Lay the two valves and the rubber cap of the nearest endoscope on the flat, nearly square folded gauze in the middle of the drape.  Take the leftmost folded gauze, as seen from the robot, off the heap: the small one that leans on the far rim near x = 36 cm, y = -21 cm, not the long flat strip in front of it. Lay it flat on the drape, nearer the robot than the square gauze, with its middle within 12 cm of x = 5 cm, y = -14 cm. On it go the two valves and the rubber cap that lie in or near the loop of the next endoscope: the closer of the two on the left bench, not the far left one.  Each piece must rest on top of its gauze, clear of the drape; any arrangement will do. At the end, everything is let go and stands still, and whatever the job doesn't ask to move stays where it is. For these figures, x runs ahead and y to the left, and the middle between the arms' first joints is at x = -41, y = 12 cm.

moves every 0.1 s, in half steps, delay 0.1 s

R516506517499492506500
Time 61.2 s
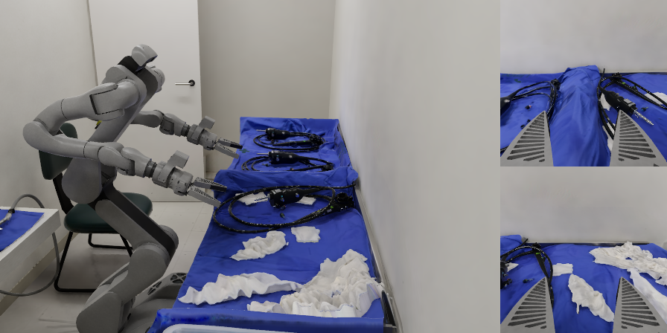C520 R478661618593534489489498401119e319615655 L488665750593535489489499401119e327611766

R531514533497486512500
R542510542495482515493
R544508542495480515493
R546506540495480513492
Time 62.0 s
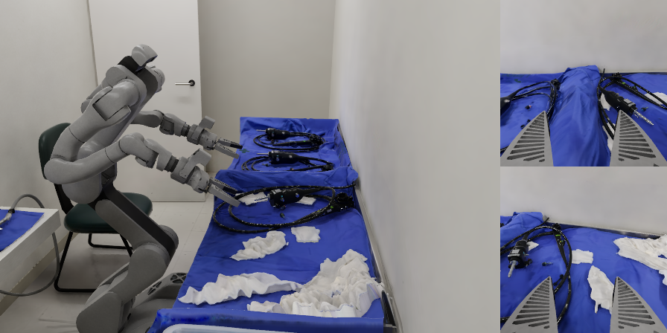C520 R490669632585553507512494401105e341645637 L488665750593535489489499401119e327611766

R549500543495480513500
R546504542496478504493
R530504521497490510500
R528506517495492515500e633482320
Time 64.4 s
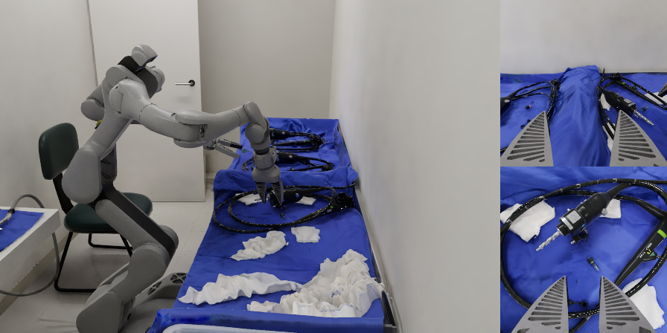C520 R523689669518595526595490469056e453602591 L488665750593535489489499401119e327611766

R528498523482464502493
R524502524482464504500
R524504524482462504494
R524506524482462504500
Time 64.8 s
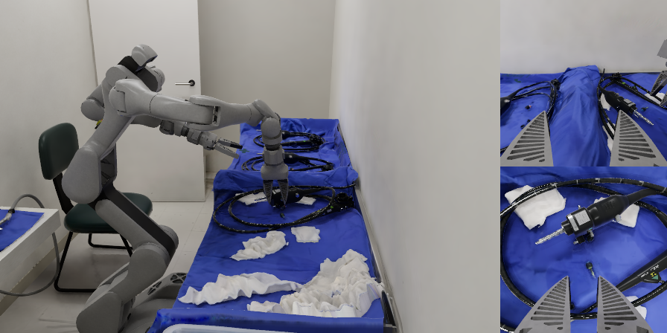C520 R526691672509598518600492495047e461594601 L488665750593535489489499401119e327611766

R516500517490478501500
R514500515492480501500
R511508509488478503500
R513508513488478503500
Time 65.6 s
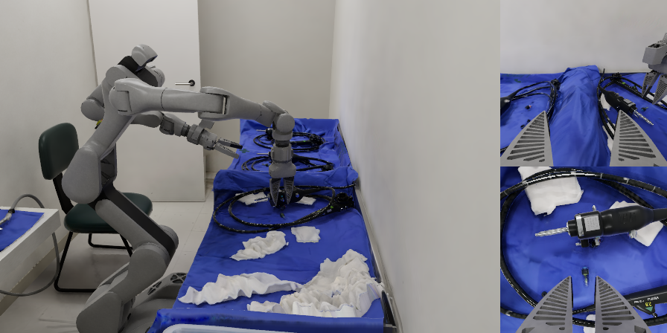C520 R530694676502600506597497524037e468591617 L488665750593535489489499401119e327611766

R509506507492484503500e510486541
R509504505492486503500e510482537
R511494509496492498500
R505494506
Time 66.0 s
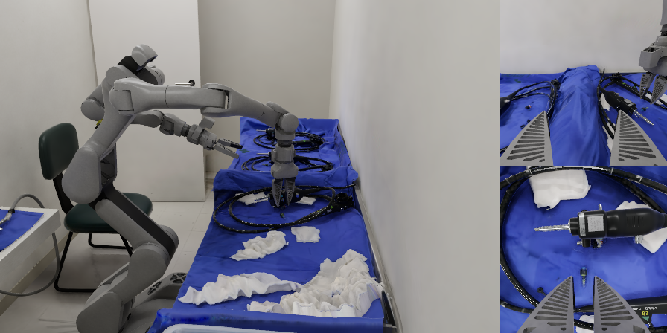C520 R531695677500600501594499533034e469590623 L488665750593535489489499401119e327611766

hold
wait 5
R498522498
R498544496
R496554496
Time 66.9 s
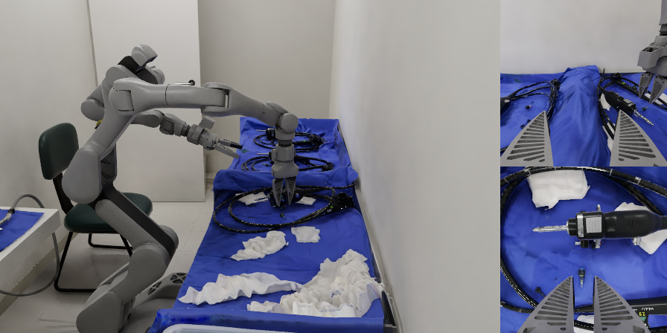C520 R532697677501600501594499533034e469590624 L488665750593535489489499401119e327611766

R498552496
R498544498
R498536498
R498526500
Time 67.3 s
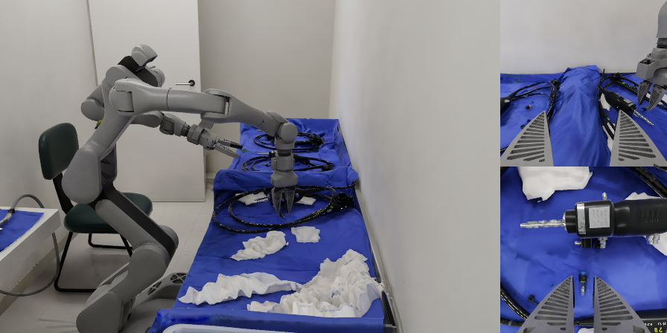C520 R531705677501600501594499533034e469595625 L488665750593535489489499401119e327611766

R500520500
R500512498e501496506
R500506498e502492504
hold
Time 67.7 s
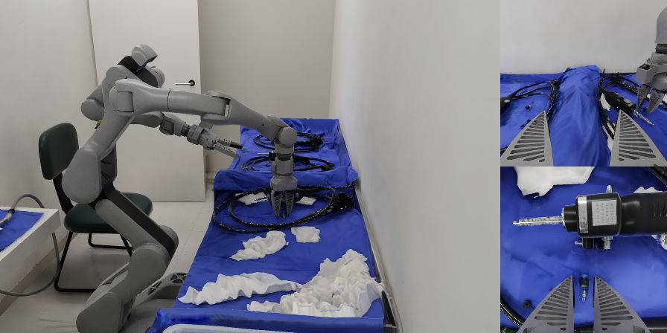C520 R531709677500600501594499533034e468596626 L488665750593535489489499401119e327611766

hold
R502500500500500500495
R502500500500500500495
R500500500500500500492
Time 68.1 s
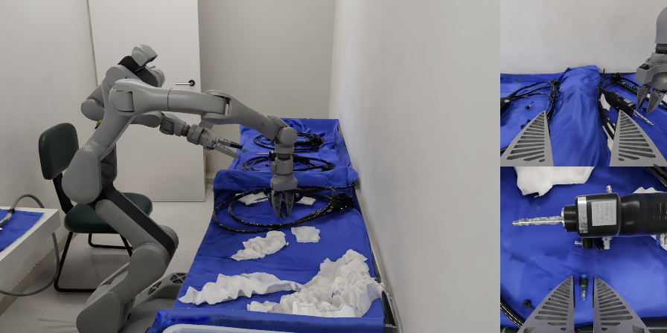C520 R531709677501600501594499533031e469596626 L488665750593535489489499401119e327611766

R498500500500500500492
R500500500500500500492
R500500500500500500492
R500500500500500500492
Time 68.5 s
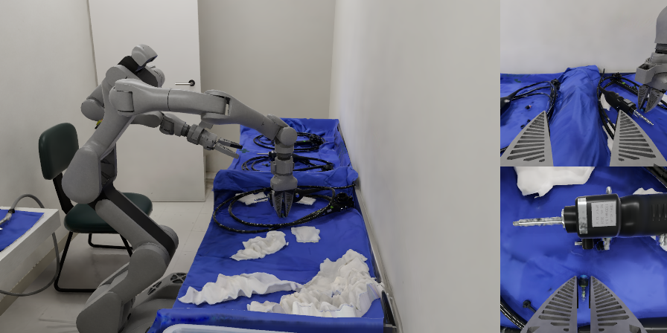C520 R531709677501600501594499533018e469596626 L488665750593535489489499401119e327611766

R500500498500500500493
R500500500500500500494
R500500500500500500495
R500500500500500500495
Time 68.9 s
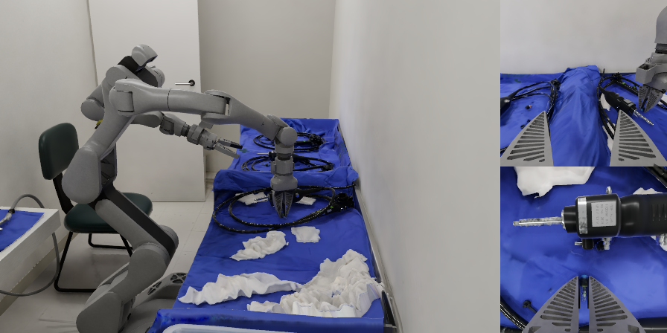C520 R531709677501600501594499533014e469596626 L488665750593535489489499401119e327611766

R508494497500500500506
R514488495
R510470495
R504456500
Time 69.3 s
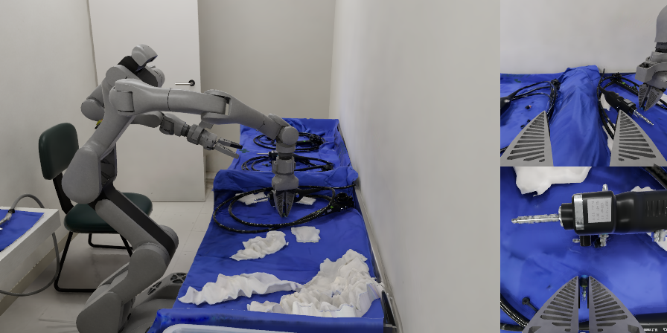C520 R532707676501600501594499533014e469595626 L488665750593535489489499401119e327611766

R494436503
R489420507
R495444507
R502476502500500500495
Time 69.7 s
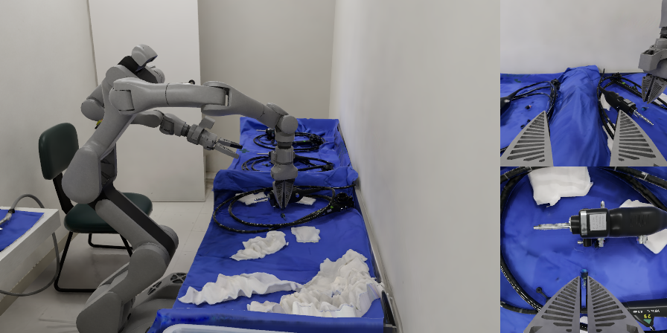C520 R531696677501600500594499534009e469588624 L488665750593535489489499401119e327611766

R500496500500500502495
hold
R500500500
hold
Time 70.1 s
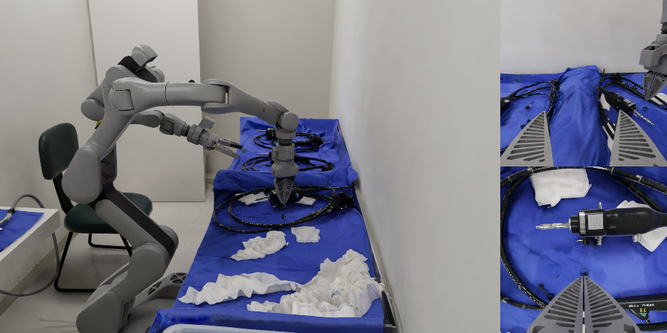C520 R532694676500600500594500533000e469587623 L488665750593535489489499401119e327611766

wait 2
R503522494500504500535
R507542485500510500535
R505554487500508500522
R501554492
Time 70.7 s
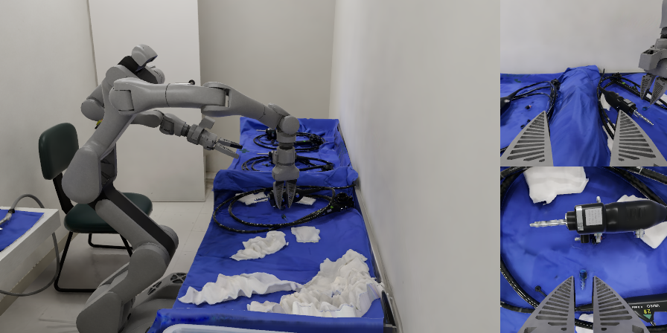C520 R532699675500600501595500530032e469589624 L488665750593535489489499401119e327611766

R498546496
R498540498
R500528498
R500522498
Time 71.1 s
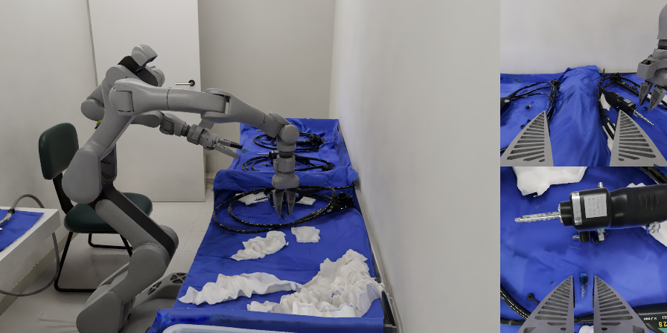C520 R532706675500600501596500529033e469594625 L488665750593535489489499401119e327611766

R502512498
R500506498e502494500
R502504496e502490498
R504498500
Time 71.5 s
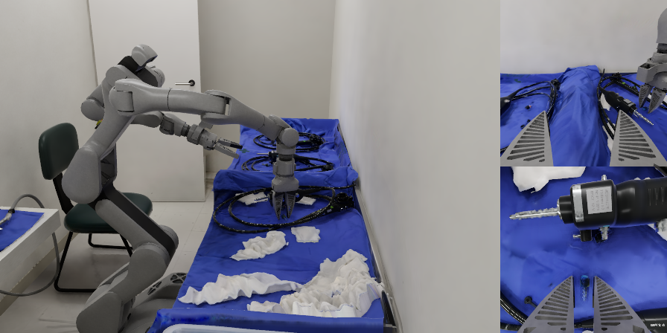C520 R532709674500600501596500529033e469596626 L488665750593535489489499401119e327611766

R504500500500498498495
R502500500500500498495
R502500500500500500492
R502500498500500500492
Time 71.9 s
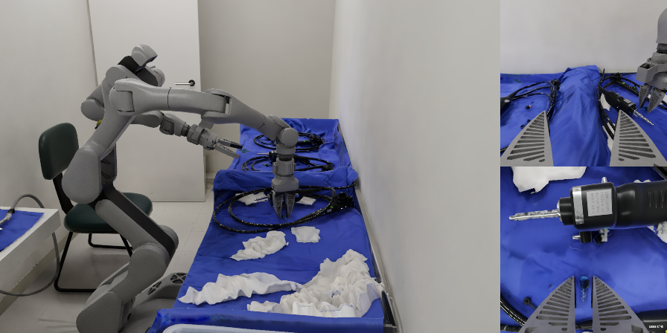C520 R532709675500600501595500530027e469595626 L488665750593535489489499401119e327611766

R500500498500500500492
R496500500500500500492
R500500500500500500492
R502500498500500500493
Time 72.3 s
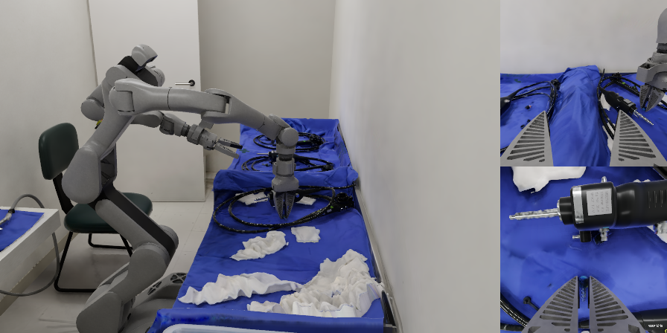C520 R532709675500600501595500530015e469595626 L488665750593535489489499401119e327611766

R500500498500500500495
R498500500500500500495
R498500500500500500495
R508494497500500500506
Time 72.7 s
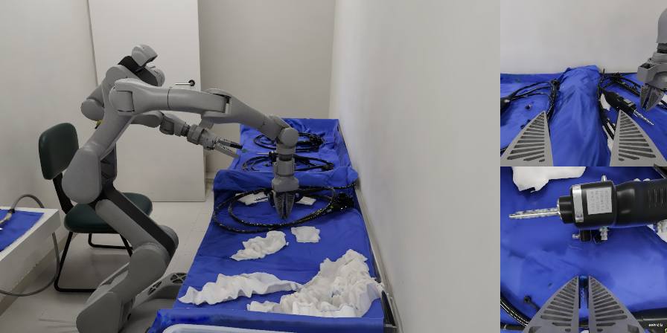C520 R532709674500600501595500530013e469595626 L488665750593535489489499401119e327611766

R516486494
R512470495
R502458500
R494436505
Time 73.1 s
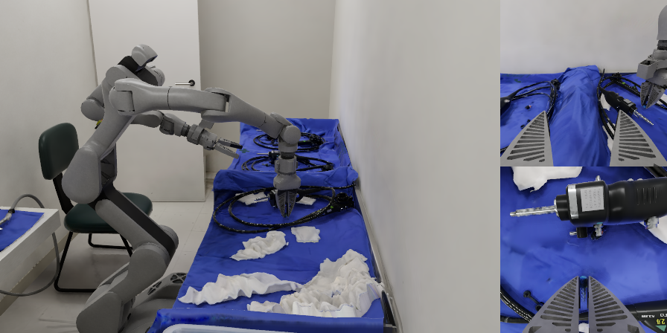C520 R534705673500600500595500530013e469593625 L488665750593535489489499401119e327611766

R489420507
R495444507
R500476502
R500494502
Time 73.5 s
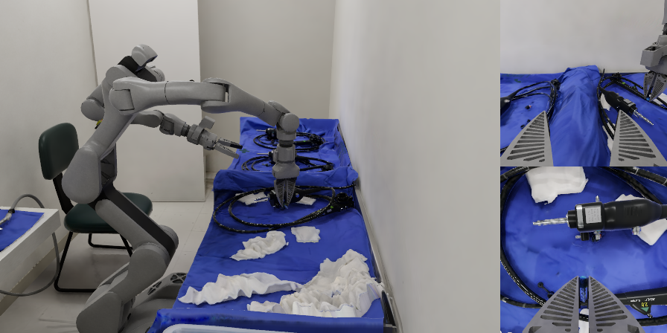C520 R532695674501600500595499530013e470585623 L488665750593535489489499401119e327611766

R498496502
R498498504
R498498504
R498498504
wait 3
R514496482502504496500
R529492465501510492500
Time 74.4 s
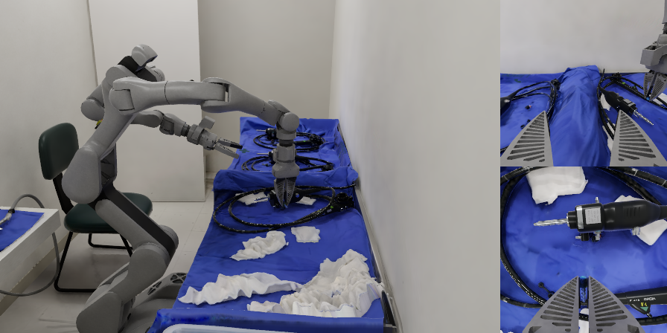C520 R532694674501600501596499530013e469585622 L488665750593535489489499401119e327611766

R540488454501514488500
R539490452501512488500
R539490452503512490500
R539490450503512490500
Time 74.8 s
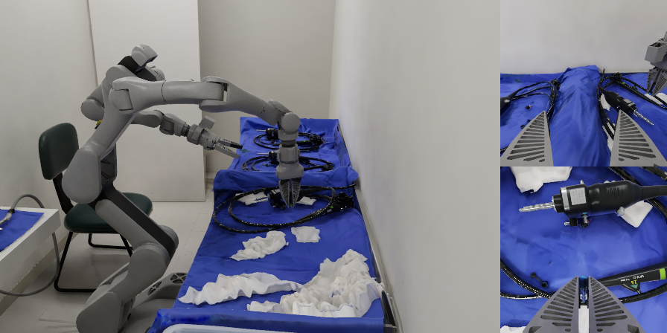C520 R539692666508600502597492522013e468583616 L488665750593535489489499401119e327611766

R539490450501514488500
R537490450501514488500
R537490450501512490500
R539490450501512490500
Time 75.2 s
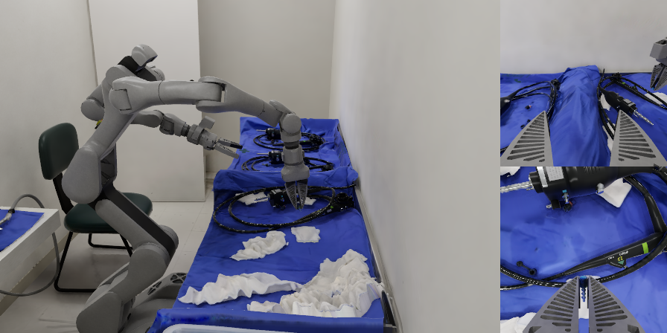C520 R546690657515599502598485513013e467583611 L488665750593535489489499401119e327611766

R541492450501514488500
R541492448501516486500
R532514461501512490500
R525534471501506494500
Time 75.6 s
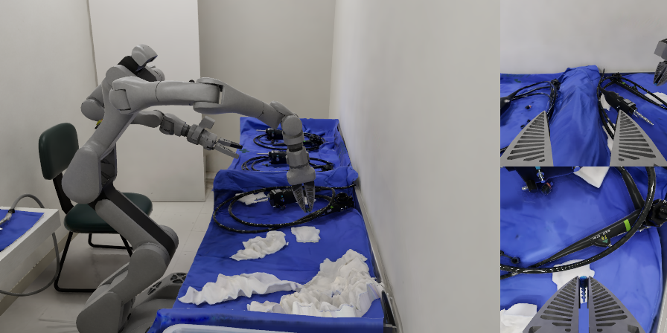C520 R554689648523597501597477504013e465583607 L488665750593535489489499401119e327611766

R512554483
R505560491
R502558496
R502554500
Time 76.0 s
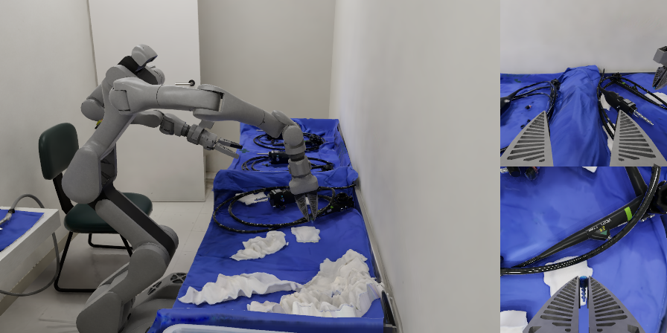C520 R557697646525597501597475502013e465588607 L488665750593535489489499401119e327611766

R502540498
R502530498
R502516498e498522502
R502508498e498516500
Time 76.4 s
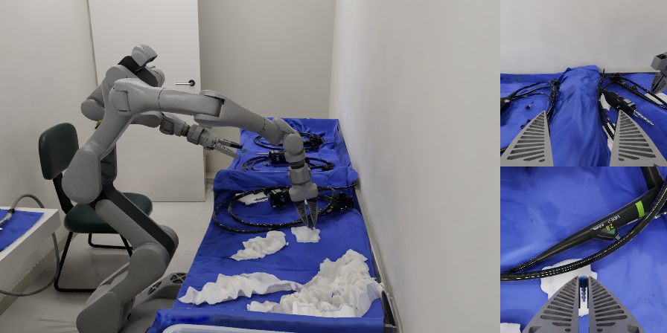C520 R557703646525597501597475502013e465593609 L488665750593535489489499401119e327611766

R495508494
R497508494
R498506496500500500514
R498506496500500500510
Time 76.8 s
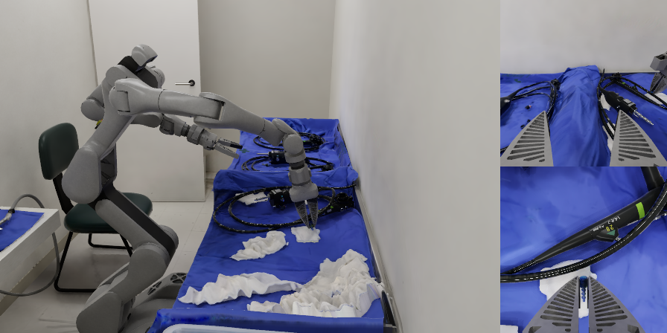C520 R557704646525597501597475502015e465594609 L488665750593535489489499401119e327611766

R500502496500500500506
hold
hold
hold
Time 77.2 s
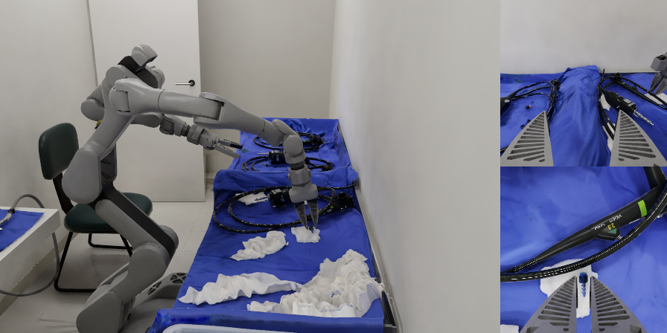C520 R557704646525597501597475502022e464594608 L488665750593535489489499401119e327611766

R508492495
R515482492
R508472495
R498464502
R486450505500500500508
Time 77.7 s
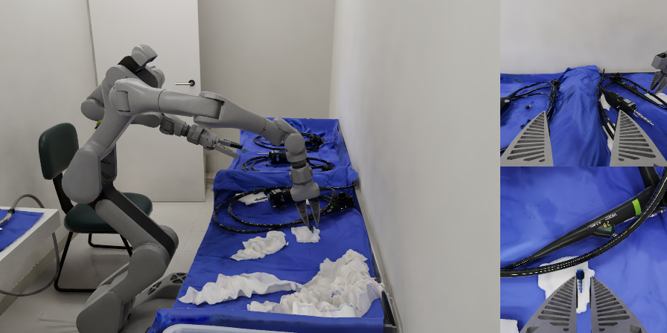C520 R558702645525597501597475503022e465593608 L488665750593535489489499401119e327611766

R482440506500502500508
R490458503500500500511
R498480500500500500507
R500494502
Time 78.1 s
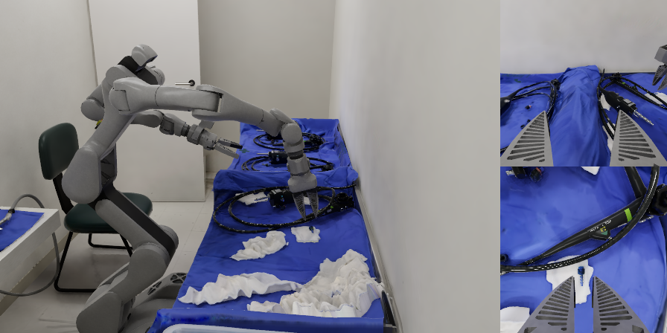C520 R556694645525597501597475503032e464588605 L488665750593535489489499401119e327611766

R498496502
R498496502
R500496502
hold
hold
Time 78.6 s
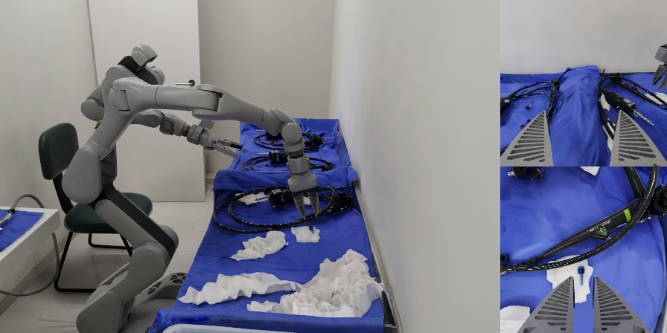C520 R555694645525597501597475503034e464587605 L488665750593535489489499401119e327611766

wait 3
R459506514503506510500e502494502
R363520542505518534500e505482508
R281522558503526554500e507472513
R303510544499520548500e507476513
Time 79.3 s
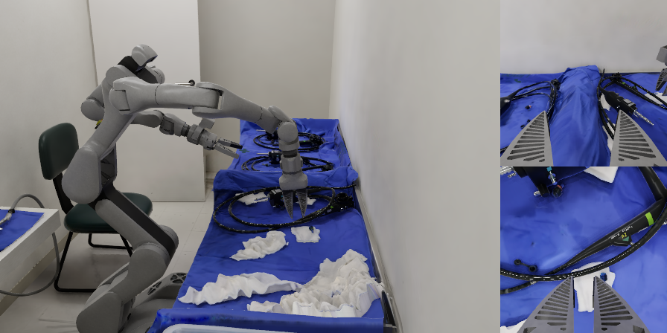C520 R537696651509600503599491493034e464585605 L488665750593535489489499401119e327611766

R407498515496508522500e505488510
R480498498
hold
hold
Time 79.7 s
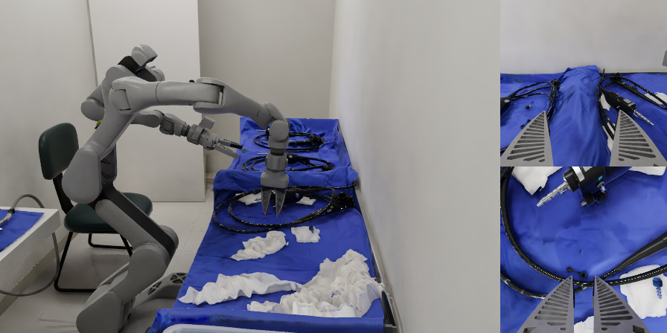C520 R520696655494600502599506486034e465583607 L488665750593535489489499401119e327611766

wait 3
R498506500500500500496
R498512500
R500514500
R498516500
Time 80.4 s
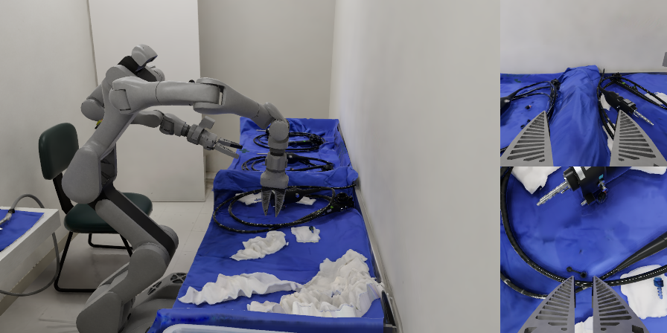C520 R519697655494600502599506487030e465583607 L488665750593535489489499401119e327611766

R500516500
R502518500
R502518500
R502514500
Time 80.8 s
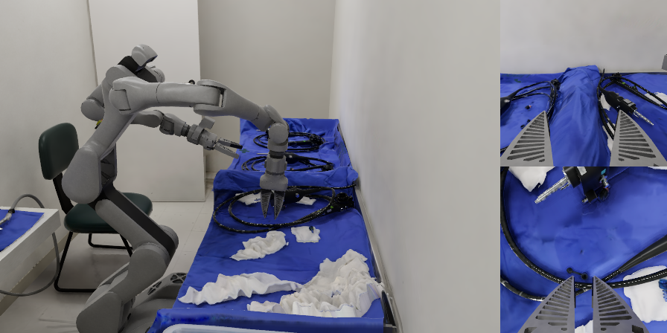C520 R519699655493600502599507486030e465584607 L488665750593535489489499401119e327611766

R502510498
R502506498
R502504500
R502504500
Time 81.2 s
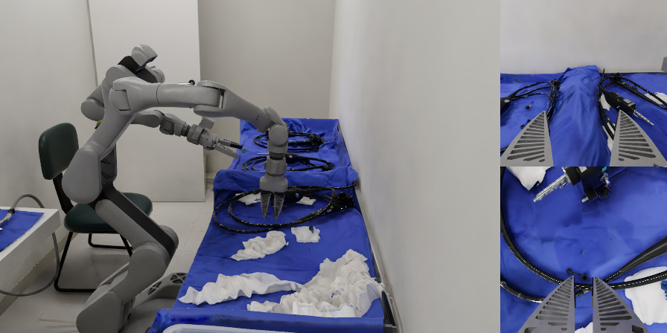C520 R519700655493600502599507486030e465585607 L488665750593535489489499401119e327611766

R502504500
hold
R502506500
R500510500
R500514500
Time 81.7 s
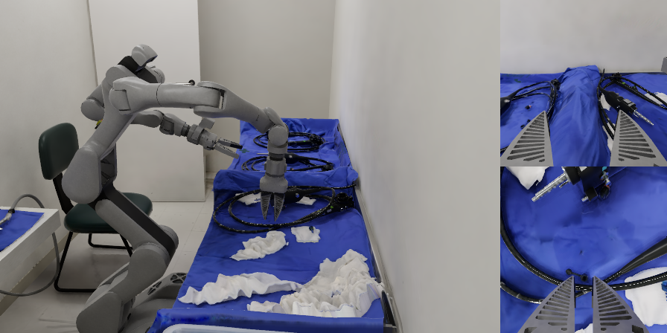C520 R519701655494600502599507487030e465586607 L488665750593535489489499401119e327611766

R500514500
R500514500
R500514500
R500508500
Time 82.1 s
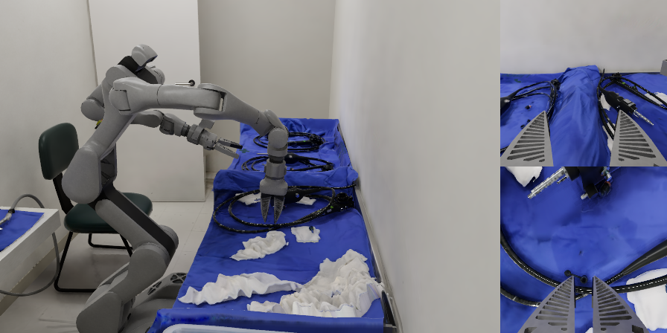C520 R519704655494600502599506486030e465587608 L488665750593535489489499401119e327611766

R500508500
R500510500
R498514500
R498514500
